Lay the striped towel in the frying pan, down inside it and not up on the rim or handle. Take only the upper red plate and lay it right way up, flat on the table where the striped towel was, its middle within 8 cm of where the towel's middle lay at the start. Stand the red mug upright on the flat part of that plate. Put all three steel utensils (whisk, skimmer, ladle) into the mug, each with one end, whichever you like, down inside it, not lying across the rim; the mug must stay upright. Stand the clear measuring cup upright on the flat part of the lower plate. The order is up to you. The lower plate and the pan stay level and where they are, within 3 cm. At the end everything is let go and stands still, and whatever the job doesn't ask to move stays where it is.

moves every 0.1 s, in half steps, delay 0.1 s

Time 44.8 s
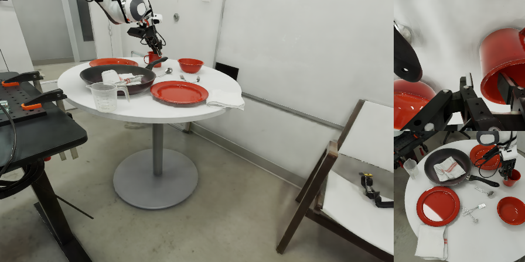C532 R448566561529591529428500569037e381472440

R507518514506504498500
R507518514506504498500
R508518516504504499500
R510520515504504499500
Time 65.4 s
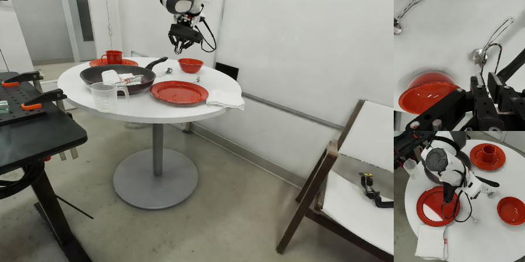C532 R478550514480586546402479496013e420454396

R395458513473546521490
R396456514473546521490
R396456514473546521490
R398460513473546521490
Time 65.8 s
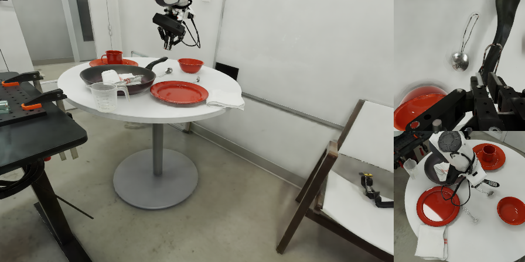C532 R465547517479589539407469521013e414445401

R395462513473546521490
R392464512474546522490
R390464512474544522490
R389464510472544523490
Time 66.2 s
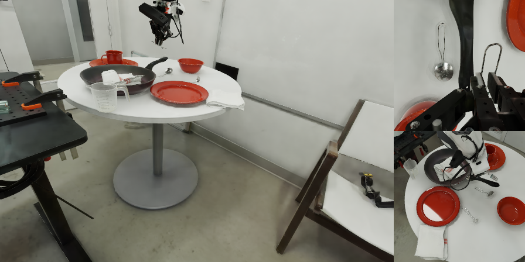C532 R452544521478591534418464545013e408439405

R389464510472544523490
R389464510471544525490
R389464510471544525490
R389464510472544523490
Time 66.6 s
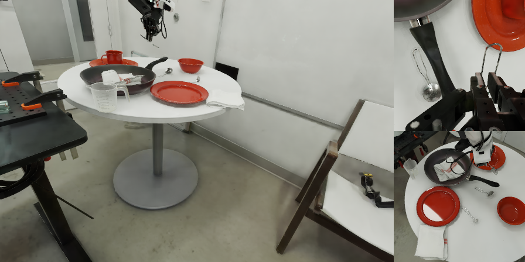C532 R439541525475592529435462566013e402435409

R390466512472544523490
R389466510472542523490
R389468510471542525490
R389468510471542525490
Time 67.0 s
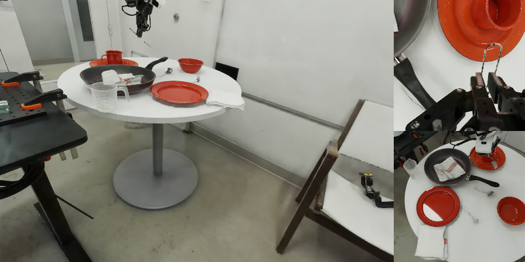C532 R426538528470592524456464583013e397432412

R389468510471544525490
R390466512471544525490
R391466513471544525490
R391466513472544523490
